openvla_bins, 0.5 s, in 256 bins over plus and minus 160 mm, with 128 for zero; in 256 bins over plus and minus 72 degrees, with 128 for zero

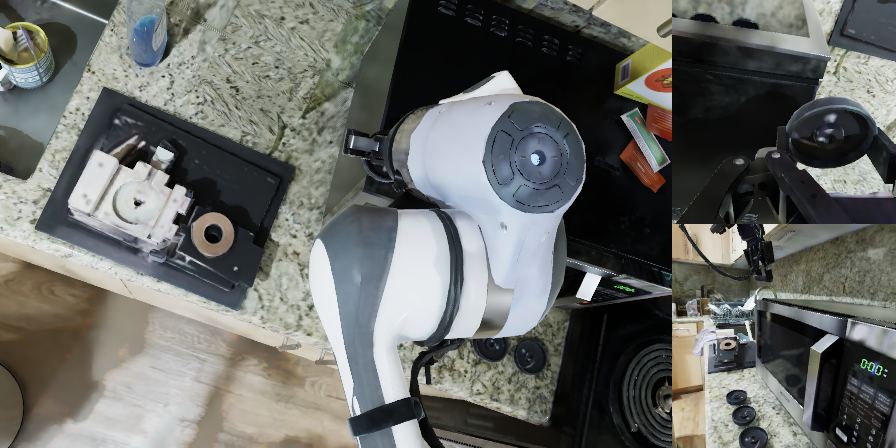R 61 -84 714, -18 -13 98, -97 -15 -20, 59. Camera 1006, 24 -21 -95

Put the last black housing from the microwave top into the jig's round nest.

29 140 136 135 123 103 56
